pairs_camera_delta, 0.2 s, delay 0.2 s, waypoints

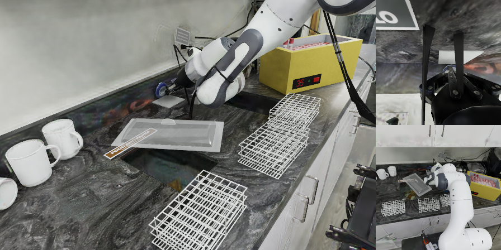R -76 -129 1012, -58 31 75, -63 41 -66, 0. Camera 414, -7 -87 -49

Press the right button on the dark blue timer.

position x=+2 y=+7 z=+2 rotation rx=+0.0 ry=+0.1 rz=-0.1 grip=+1
